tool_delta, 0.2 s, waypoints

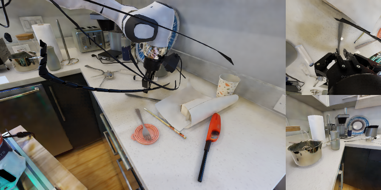R 14 351 570, -17 98 6, -36 -1 -93, 28. Camera 410, -1 56 83, 100 2 0

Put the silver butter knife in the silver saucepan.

R502501501500500501499
